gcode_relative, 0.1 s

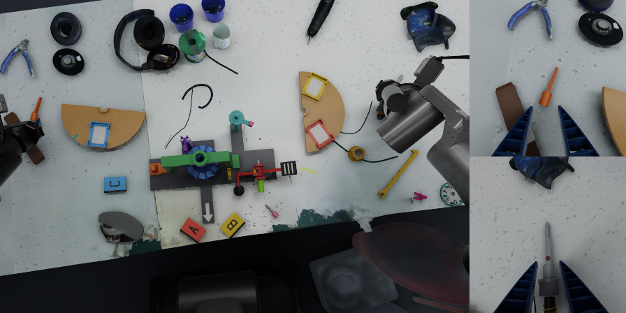R 491 -502 52, 45 -36 -82, -62 -78 0, 31. L 527 450 27, 64 7 -77, 11 -99 0, 36. Camera 241 -57 859, 17 -2 -99, -11 -99 0

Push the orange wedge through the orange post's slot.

T1 G91 G1 X0.0 Y0.0 Z0.0 A0.0 B0.0 C0.0 S30.3
T2 G91 G1 X1.1 Y0.1 Z-1.7 A0.0 B0.0 C0.0 S36.0
